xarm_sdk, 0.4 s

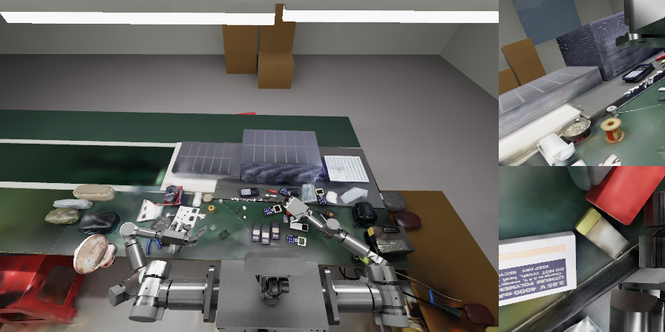R 517 -204 -7, 23 -11 -97, -94 -28 -19, 33, tips -59 -69 134, -67 -111 133, -41 -125 129, -5 -90 64. L 362 426 119, 94 0 -35, 0 -100 1, 129, tips -62 47 147, -95 192 126, -74 219 119, -11 105 32. Camera -84 59 1220, 62 1 -78, 1 -100 -1
right.set_servo_cartesian([516.8, -204.0, -6.9, -168.8, -9.8, -75.3])
right.set_gripper_position(223)
right.move_thumb(-59.1, -69.0, 134.4)
right.move_index(-67.0, -110.9, 133.0)
right.move_middle(-41.3, -124.6, 129.3)
right.move_ring(-5.5, -90.0, 64.4)
left.set_servo_cartesian([362.1, 426.2, 119.3, 177.6, -69.7, 2.4])
left.set_gripper_position(850)
left.move_thumb(-61.8, 47.1, 146.7)
left.move_index(-94.7, 191.9, 126.1)
left.move_middle(-73.6, 218.6, 119.1)
left.move_ring(-11.0, 104.8, 32.3)

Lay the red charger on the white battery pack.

right.set_servo_cartesian([516.3, -203.2, -10.5, -167.1, -9.3, -75.0])
right.set_gripper_position(171)
right.move_thumb(-58.5, -70.4, 133.1)
right.move_middle(-36.0, -111.1, 118.4)
right.move_ring(-5.5, -89.8, 63.8)
left.set_servo_cartesian([362.1, 426.1, 119.2, 177.6, -69.7, 2.4])
left.move_thumb(-61.7, 47.0, 146.6)
